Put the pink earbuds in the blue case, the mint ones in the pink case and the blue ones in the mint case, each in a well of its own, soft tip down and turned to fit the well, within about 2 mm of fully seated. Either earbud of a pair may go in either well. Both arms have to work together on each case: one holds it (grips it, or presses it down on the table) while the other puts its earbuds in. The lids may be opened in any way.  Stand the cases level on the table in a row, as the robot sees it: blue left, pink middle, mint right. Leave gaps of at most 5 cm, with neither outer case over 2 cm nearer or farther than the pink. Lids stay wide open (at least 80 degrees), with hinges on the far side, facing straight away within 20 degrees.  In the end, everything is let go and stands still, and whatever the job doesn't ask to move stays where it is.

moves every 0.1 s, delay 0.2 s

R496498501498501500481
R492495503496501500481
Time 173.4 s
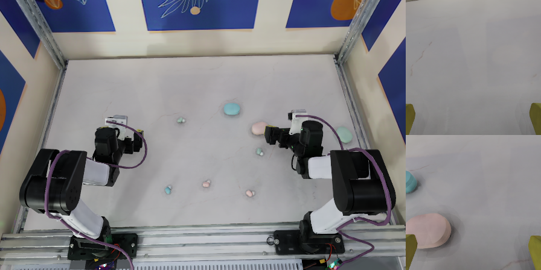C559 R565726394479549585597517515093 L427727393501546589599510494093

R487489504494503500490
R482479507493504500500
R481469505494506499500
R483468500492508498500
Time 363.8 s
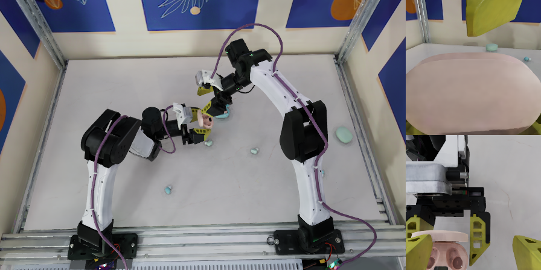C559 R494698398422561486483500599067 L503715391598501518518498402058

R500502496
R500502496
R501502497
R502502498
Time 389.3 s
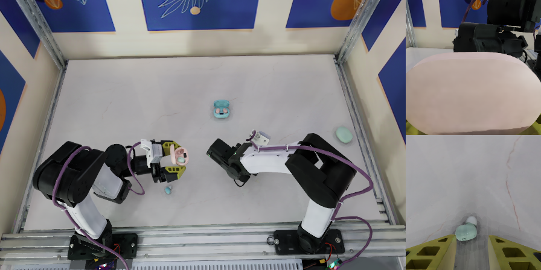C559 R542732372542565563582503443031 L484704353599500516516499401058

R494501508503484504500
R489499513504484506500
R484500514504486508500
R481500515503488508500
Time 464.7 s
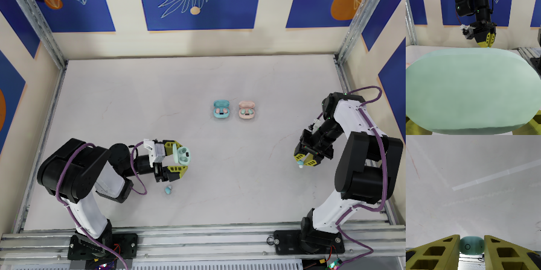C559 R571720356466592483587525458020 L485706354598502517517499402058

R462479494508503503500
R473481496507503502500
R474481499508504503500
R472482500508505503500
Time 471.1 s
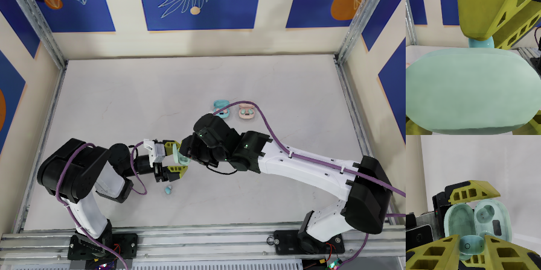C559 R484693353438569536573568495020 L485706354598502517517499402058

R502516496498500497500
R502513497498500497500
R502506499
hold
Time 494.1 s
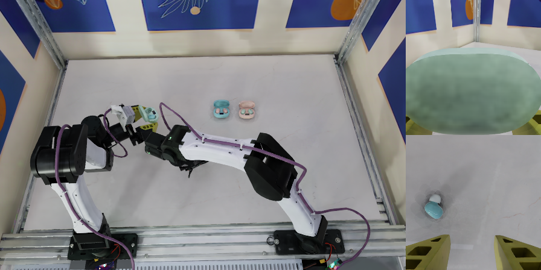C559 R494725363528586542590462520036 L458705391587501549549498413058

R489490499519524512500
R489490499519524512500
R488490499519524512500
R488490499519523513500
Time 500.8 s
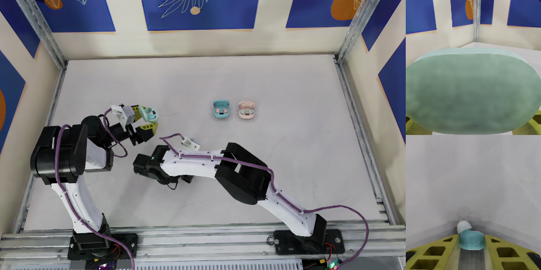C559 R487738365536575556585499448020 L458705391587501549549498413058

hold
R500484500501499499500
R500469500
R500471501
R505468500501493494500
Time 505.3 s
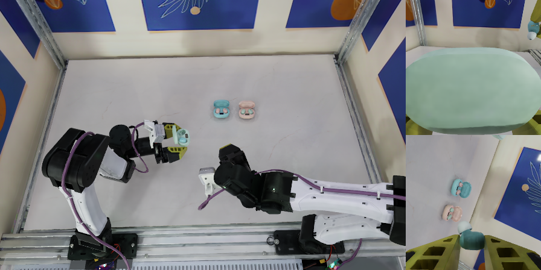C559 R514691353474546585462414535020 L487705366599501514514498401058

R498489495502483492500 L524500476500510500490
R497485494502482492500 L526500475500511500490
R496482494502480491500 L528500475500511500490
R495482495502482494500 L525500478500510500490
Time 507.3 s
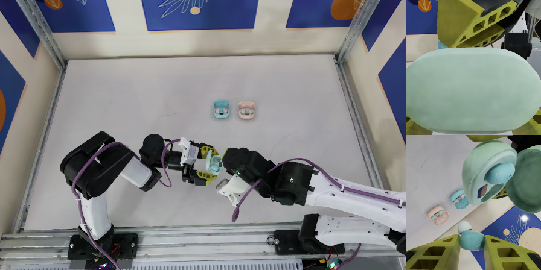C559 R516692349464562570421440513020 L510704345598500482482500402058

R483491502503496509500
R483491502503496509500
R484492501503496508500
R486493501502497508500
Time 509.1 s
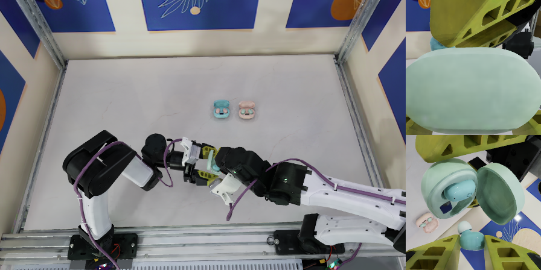C559 R510693350459559569425435510020 L510705345598501482482499402058

R498506500499502502500
R499504500499502502500
R499501501499502502500
R500499501499502502500
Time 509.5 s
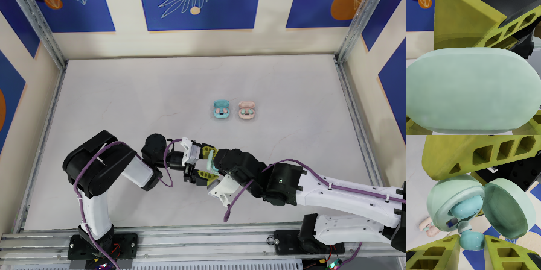C559 R510695350459561568424436512020 L510705345598501482482499402058

R500499501499502502500
R500499501499502502500
R500499501499502502514
R500499501500502502506
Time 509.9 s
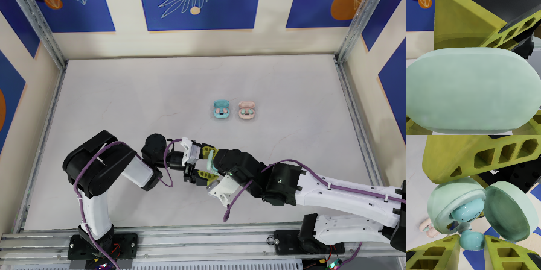C559 R510695350459560568425435512020 L510705345598501482482499402058

hold
hold
hold
hold
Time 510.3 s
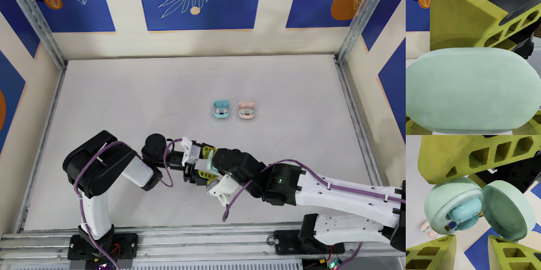C559 R510695350459560569426434513026 L510705345598501482482499402058

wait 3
R508490499
R514480498
R521474497497501502500
R526468496495503504500
R519475496489504509500
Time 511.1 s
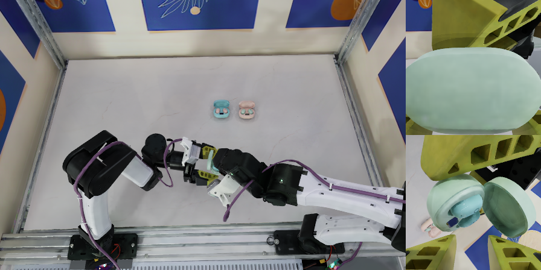C559 R512693349459560569426434513026 L510705345598501482482499402058

R512487495483505511500
R505498493479506513500
R500501492477506515500
R496500491476507516500
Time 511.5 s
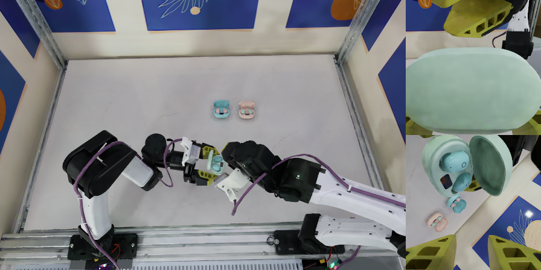C559 R516688350457562566434429525026 L510705345598501482482499402058

R495500492476508517500
R493499492476508517500
R494498492475508517500
R494496492475508516500
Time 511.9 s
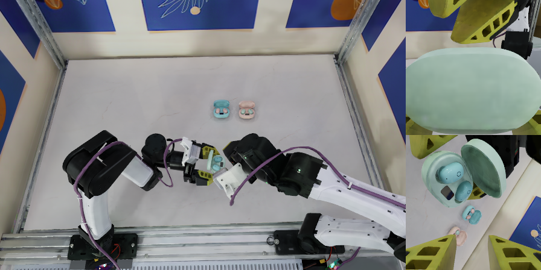C559 R515690349454568557449427545026 L510705345598501482482499402058

R494494491475509517500
R493494490475509516500
R494494490474509516500
R494494491474509515500
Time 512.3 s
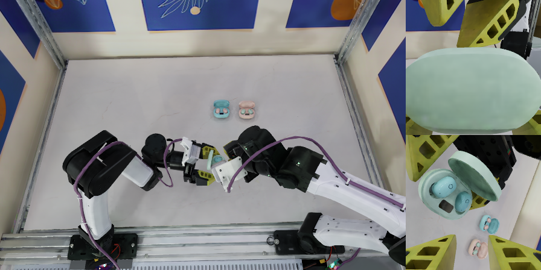C559 R514691348449572547466433565026 L510705345598501482482499402058

R495493490474509516500
R494491489474509515500
R494490489474509515500
R494489490474509515500
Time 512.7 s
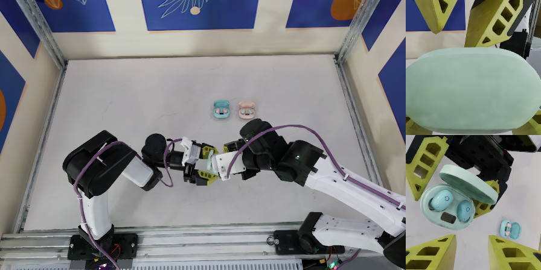C559 R513692348444574538483445582026 L510705345598501482482499402058

R495489490474509515500
R495488489473509514500
R495486489473509514500
R495485489473509514500
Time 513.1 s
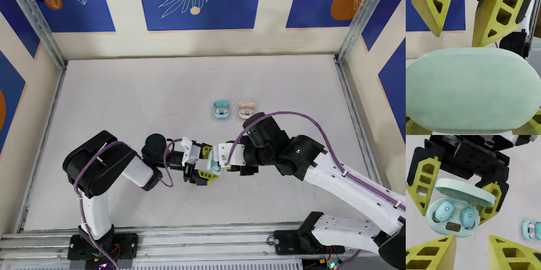C559 R512692347439574529500464593026 L510705345598501482482499402058

R496485489473509514500
R496485489475507513500
R496484490476506512500
R496485490483503509500
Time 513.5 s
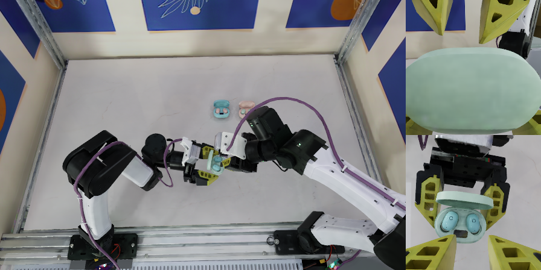C559 R512690346434572520514486598026 L510705345598501482482499402058

R497487491488501506500
R498488492492499504500
R499489493495498503500
R499489494496498503500
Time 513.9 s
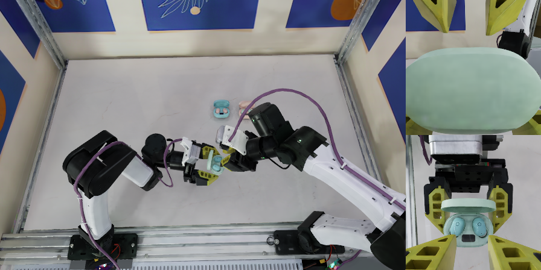C559 R511689345431571515520498598026 L510705345598501482482499402058

R500490494496498503500
R500491495497498503500
R500495497498498502500
R500498497
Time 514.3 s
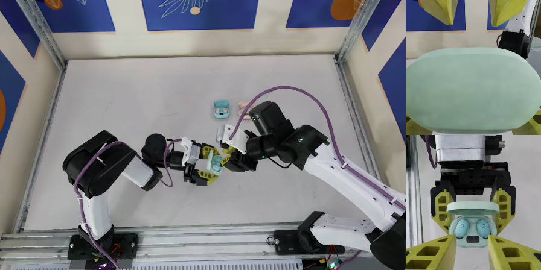C559 R511687345429569513519501598026 L510705345598501482482499402058

hold
hold
hold
hold
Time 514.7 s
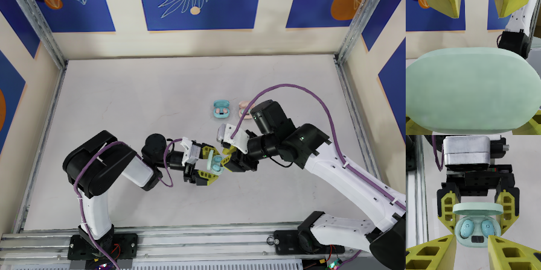C559 R510687344428569511518503598026 L510705345598501482482499402058

hold
R498501502501500499540
R496503503501500499540
R494505503501500499526
R493507503501501499506
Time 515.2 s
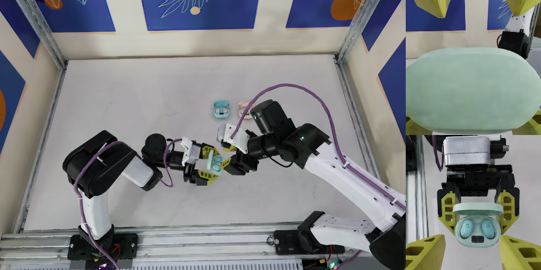C559 R510687344428569511518503598065 L510705345598501482482499402058

R492508505
R489509506
R486513507
R485516507
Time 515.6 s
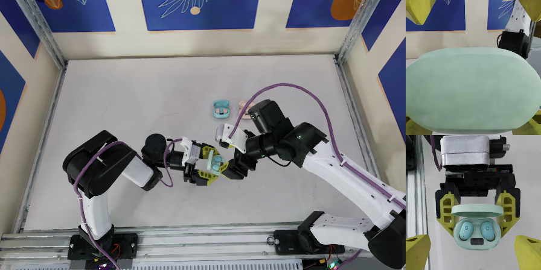C559 R509688344429569510517504598070 L510705345598501482482499402058

R486518507502502499500
R489518506501503499500
R490517505501503498500
R491516505501503499500
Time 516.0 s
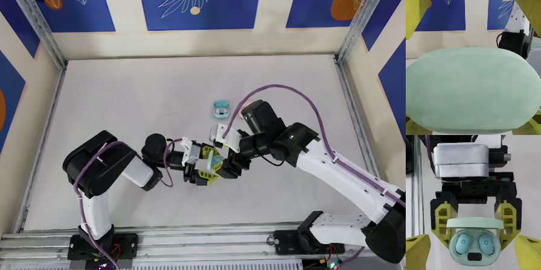C559 R505690346429569510517503598070 L510705345598501482482499402058

R491516505501502499500
R492517505501502498500
R492517504501502498500
R494515502
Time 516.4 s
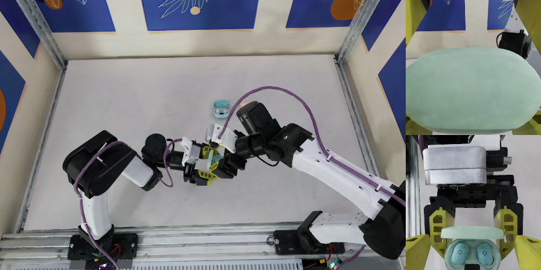C559 R503692347429569511518503598070 L510705345598501482482499402058

R496512502
R498511501
R498512501
R498512501
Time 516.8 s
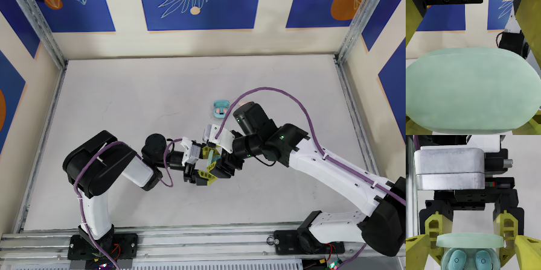C559 R502692347429569511518503598070 L510705345598501482482499402058

R498512501
R499510501
R499505501
hold
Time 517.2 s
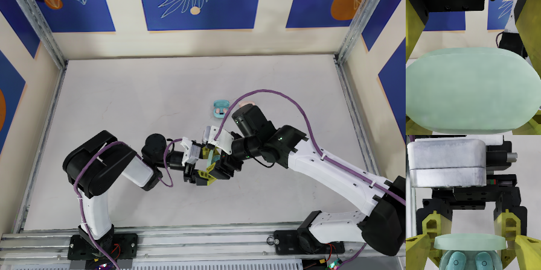C559 R502695347430570512519502598070 L510705345598501482482499402058

hold
hold
hold
hold
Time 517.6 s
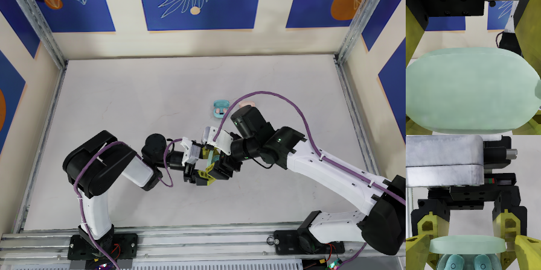C559 R501695347430570513520501598070 L510705345598501482482499402058

R501500499500500500495
R501500499500500500495
R501500499500500500492
R500499500500500500492
R500499500500500500492
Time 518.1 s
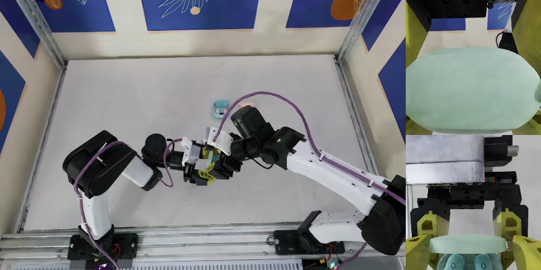C559 R502696347430571513519502598064 L510705345598501482482499402058

R501499501500500500492
R501499502500500500492
R501499501500500500495
R501499501500500500506
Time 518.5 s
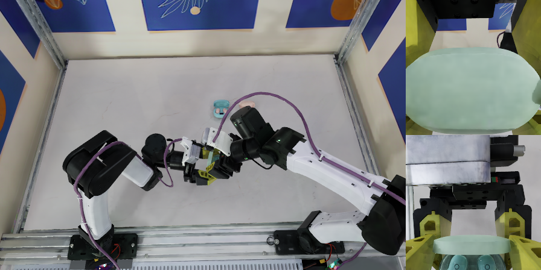C559 R501696347430571512519502598060 L510705345599501483483499401058

hold
hold
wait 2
L499500500500500500516
L499500500500500500516
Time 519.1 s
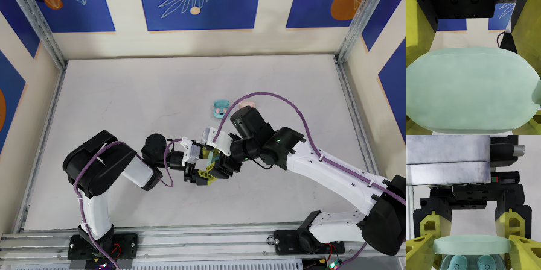C559 R501696347430571512519502598060 L510705345599501483483499401058

L499500500500500500512
hold
hold
hold
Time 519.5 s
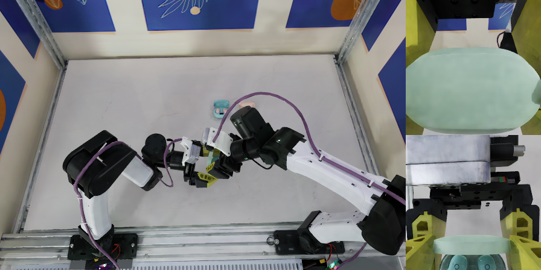C559 R502696347430571512519502598060 L510705345598501483483499402073

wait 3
R499498500
R512497498
R525495495
R536496500501503501500
R542500502500506501500
R537512511498510499500
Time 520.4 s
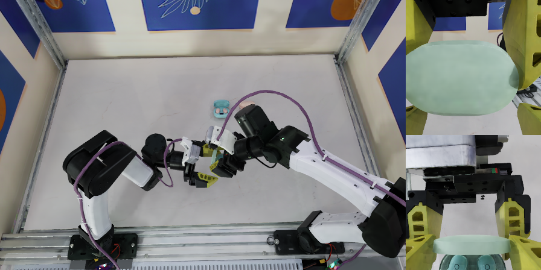C559 R507693349430570515522501597060 L510704345598501483483499402073

R531520519496513498500
R522521520496512498500
R521520524497514498500
R520520530497516498500
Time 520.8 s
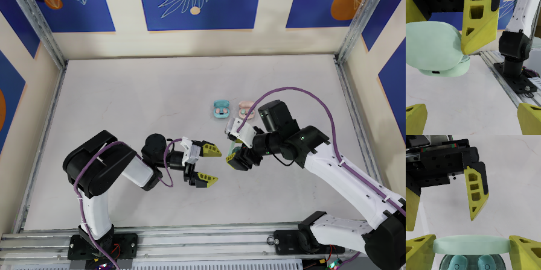C559 R519695355433570525536502593060 L510704345598501483483499402073

R519519532498517499500
R520519536499519499500
R521519537499520499500
R520518536500519499500
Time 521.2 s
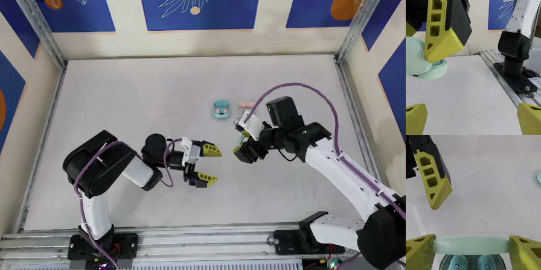C559 R525699364439572532549504587060 L510704345598501483483499402073

R521518537500520499500
R522518538500521499500
R522517536500520499500
R523517538500521499500
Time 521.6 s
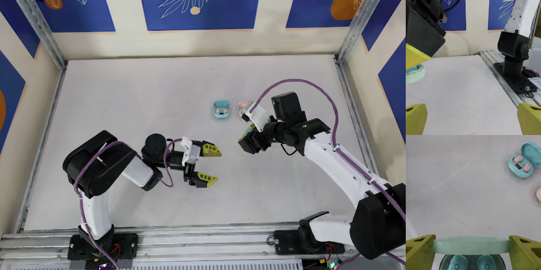C559 R531703374446574541564504577060 L510704345598501483483499402073

R524515540501522499500
R522512539502521499500
R523509542502522499500
R523506545503522499500
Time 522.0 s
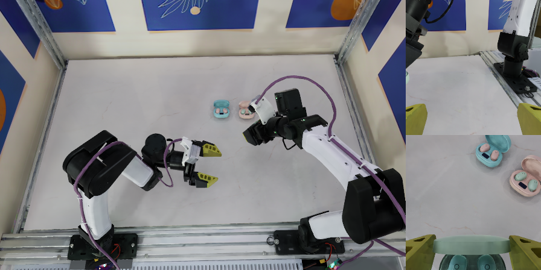C559 R538710383456577547577505563060 L510704345598501483483499402073

R522502545504521499500
R524502546505522499500
R525502546505523499500
R524502544505522499500
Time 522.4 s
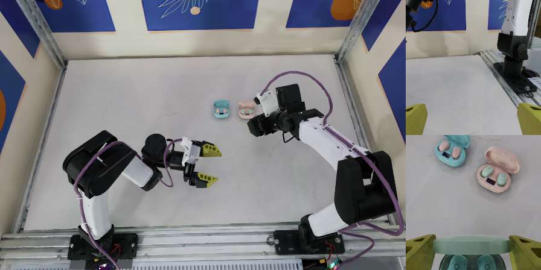C559 R544714393467579552587505548060 L510705345598501483483499402073

R525504545505523499500
R526504545504523498500
R525503543504522498500
R527504544504523498500
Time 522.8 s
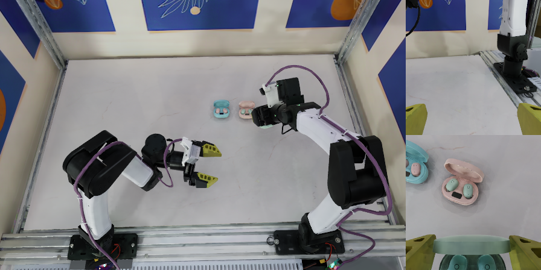C559 R551718404478580556595504531060 L510705345598501483483499402073

R527504541504523498500
R524504537504521498500
R520508529504518498500
R517510523504514499500
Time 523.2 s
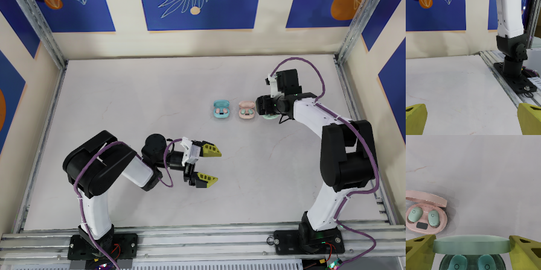C559 R557721415490580559599502514060 L510705345598501483483499402073

R514511520504512499500
R511510516504509499500
R508507514505507499500
R506505512506506499500
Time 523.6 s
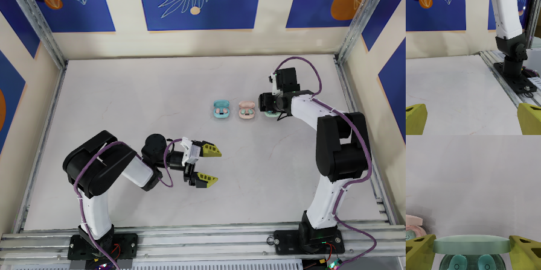C559 R560726419496581558600501505060 L510705345598501483483499402073

R506506510505505499500
R506509508504505498500
R506513505502505498500
R506514503502505498500
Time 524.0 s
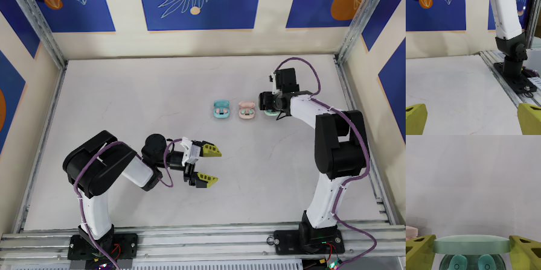C559 R560726421496579561600502504060 L510705345598501483483499402073

R506515502502505498500
R506514501501505498500
R506513500501504499500
R505512499501504499500
